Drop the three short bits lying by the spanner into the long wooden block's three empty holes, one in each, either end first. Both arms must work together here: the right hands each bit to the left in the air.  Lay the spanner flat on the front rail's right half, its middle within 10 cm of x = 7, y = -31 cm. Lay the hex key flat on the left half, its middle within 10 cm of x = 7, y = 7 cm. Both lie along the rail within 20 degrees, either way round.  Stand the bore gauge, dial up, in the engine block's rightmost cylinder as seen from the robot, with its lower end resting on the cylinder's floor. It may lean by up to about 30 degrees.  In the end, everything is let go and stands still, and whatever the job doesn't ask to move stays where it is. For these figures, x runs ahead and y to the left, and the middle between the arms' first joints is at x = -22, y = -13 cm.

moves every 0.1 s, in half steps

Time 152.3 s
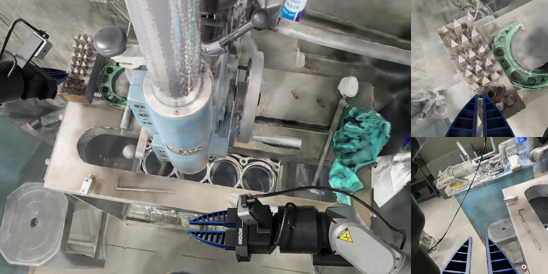C571 R490682262402520503510535593016e607668216 L408699358537578551580500440005e383625259

L504498500
L504502499
L502504500
L500504502
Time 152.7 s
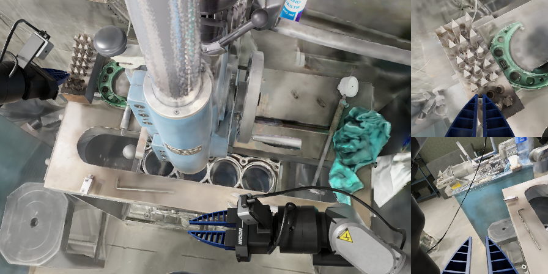C571 R490682262402520503510535593016e607668216 L409699358537578550580500440005e383625259

L500506500
L500506500
L500508500
L500508500
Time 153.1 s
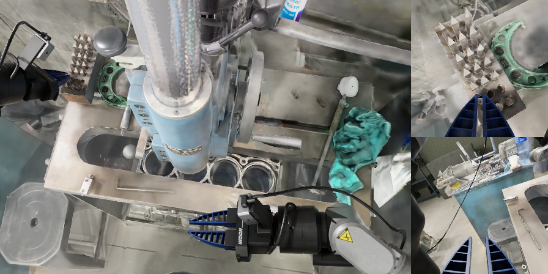C571 R490682262402520503510535593016e607668216 L409700358537578551580500440005e383626259

L502506502
L502502500
hold
hold
